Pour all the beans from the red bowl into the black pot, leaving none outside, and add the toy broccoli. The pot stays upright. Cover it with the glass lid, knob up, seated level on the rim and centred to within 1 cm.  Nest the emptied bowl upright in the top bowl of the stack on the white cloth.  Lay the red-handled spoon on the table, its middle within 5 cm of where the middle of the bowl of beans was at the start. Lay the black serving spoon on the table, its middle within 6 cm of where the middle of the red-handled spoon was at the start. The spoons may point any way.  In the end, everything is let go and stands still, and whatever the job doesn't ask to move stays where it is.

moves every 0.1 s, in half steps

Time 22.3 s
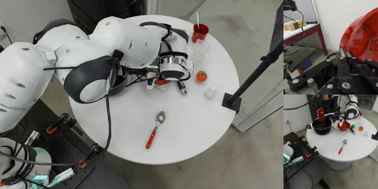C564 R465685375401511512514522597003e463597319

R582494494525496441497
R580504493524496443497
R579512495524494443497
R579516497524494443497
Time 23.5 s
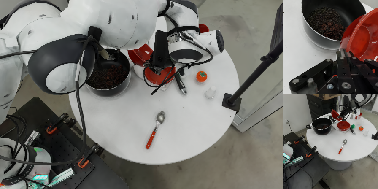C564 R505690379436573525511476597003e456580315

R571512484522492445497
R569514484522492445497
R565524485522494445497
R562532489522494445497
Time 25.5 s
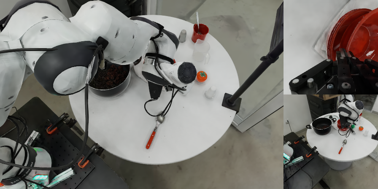C564 R525719378486588546484452586003e457581315

R513514494499498492497
R515508492499498490497
R513504492499498490497
R513502492499498490497
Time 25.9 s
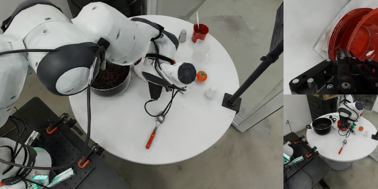C564 R526721379487588546483452586003e457582316

R511502492501498492497
R509502491501498494497
R505502493
R501502494
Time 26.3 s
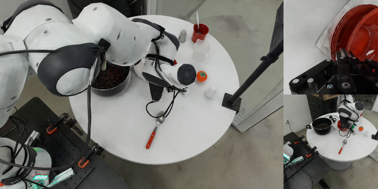C564 R527721378489588546481453586003e458582316

hold
R496500499
R496498499
R496498499
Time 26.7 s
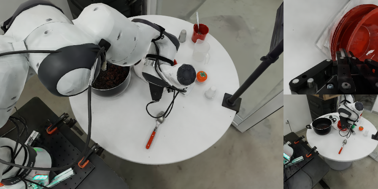C564 R527721378489588546481453586003e458582315

R496498497
R496498497
R496498497
hold
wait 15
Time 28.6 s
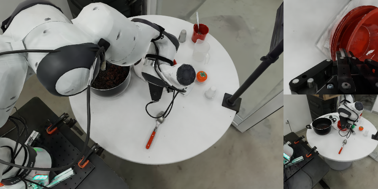C564 R527721377489588546481453586003e457582315

R502502500500502500527
R502502500500502500527
R500502500500502500525
R500502500500500500516
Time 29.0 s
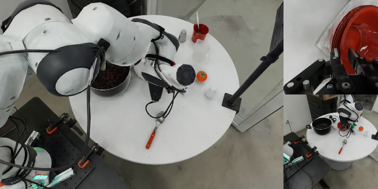C564 R527721377489588546481453586026e457582315

R500502500500500500507
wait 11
R510480503498500498500
R520460505497500495500
R537454524486498486500
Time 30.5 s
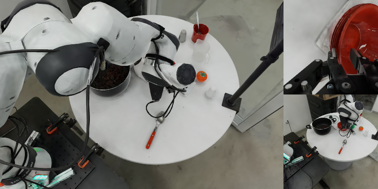C564 R528719378491588546481453586030e457581316

R551456540475496476500
R562468560468496467519
R564484574465496463519
R569502579463496460539
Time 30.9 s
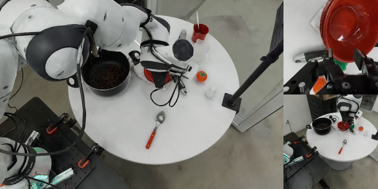C564 R535712385504594534473468591046e451581323

R574518573463496462530
R565526554470496469521
R564534544474498472519
R564534535475498474510
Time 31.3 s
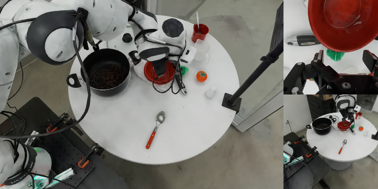C564 R541713393517596521468485594074e445588333

R562532531477498476507
R554528530481498479500
R545530527484498486500
R537530522488498488500
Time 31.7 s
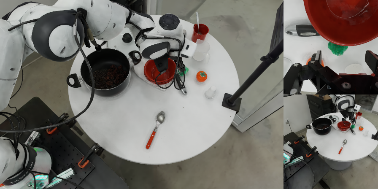C564 R546716396525596515467494594078e443595338

R534528517491498493500
R530528514491498493500
R528526514493498495500
R526526514493498495500
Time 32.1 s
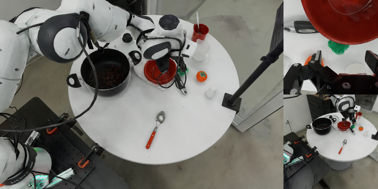C564 R549719398527595513467496594078e444600339

R523522511493498495500
R519518509492498497500
R515514506494500497500
R513510506494500499500
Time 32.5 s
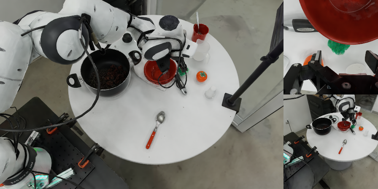C564 R550720398528595513466497594078e444602340

R511510506494500499500
R511508506494498499500
R507510505
R504508503
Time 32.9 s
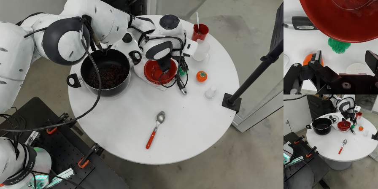C564 R551721399529595511466499594078e444604340

R502506502
hold
hold
hold
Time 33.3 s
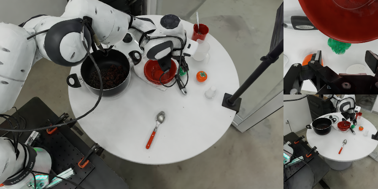C564 R551722399529595510466500594078e445605340

R498496498
R498498498
R496498497
R496498497
R496498497
R496498497
R496498497
R496498497
R496498497
R496498497
R496498497
R496498497
R496498497
R496498497
R498496500
R498496500
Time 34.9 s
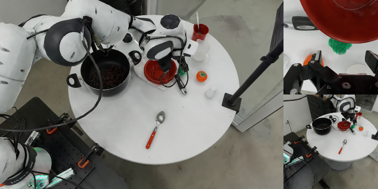C564 R551722399529595510466500594078e445605340

R498498502
hold
hold
hold
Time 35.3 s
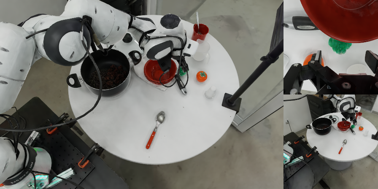C564 R551721399528595510466500594078e445605340

hold
hold
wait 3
R513518506500508498500
R525536510500516498500
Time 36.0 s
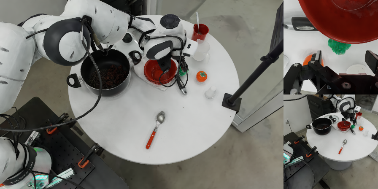C564 R551722399528595510467500594078e445605340

R533554513500518498500
R540566514498516498500
R544568515498512498500
R540558514498508498500
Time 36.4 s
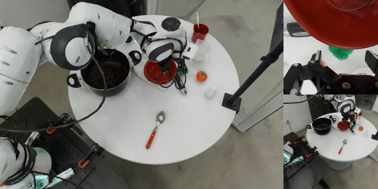C564 R553728399528596508474499597078e446611340

R536550515499506496500
R532542515
R528538514
R524536514
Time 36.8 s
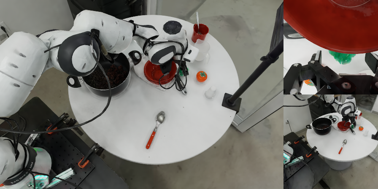C564 R555732400529595508476499597078e448618340

R525536512
R523534509
R523534509
R519528509
